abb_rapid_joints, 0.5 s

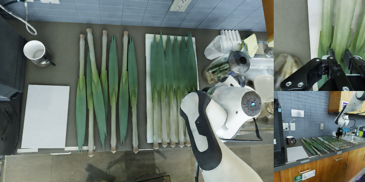R joints 11 18 -36 -124 27 149 -37, 566 -249 207, 25 -3 -97, 14 99 1, 23. Camera 489 141 998, 15 -16 -97, -16 -98 14
MoveAbsJ [11.0,17.6,-35.8,-123.8,27.2,148.6,-36.5], vmax, fine, tool0;
g_MoveTo 22.7;

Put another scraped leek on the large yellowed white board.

MoveAbsJ [10.2,18.9,-35.5,-122.1,27.4,147.6,-36.6], vmax, fine, tool0;
g_MoveTo 0.0;
